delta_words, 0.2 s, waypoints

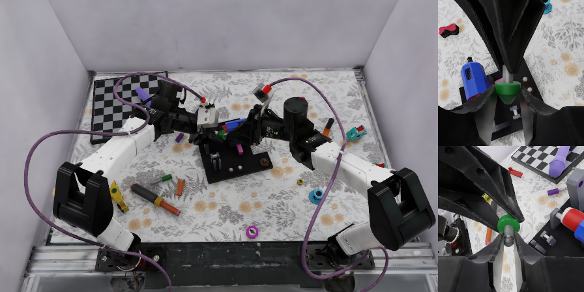R 22 728 481, -93 17 33, 37 49 79, 12. L -12 742 484, 93 38 -1, -9 21 -97, 29. Camera 963, -2 86 51, 100 2 0

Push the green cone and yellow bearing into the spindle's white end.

R open 23 L up 1 away 1 tipaway 1 close 14
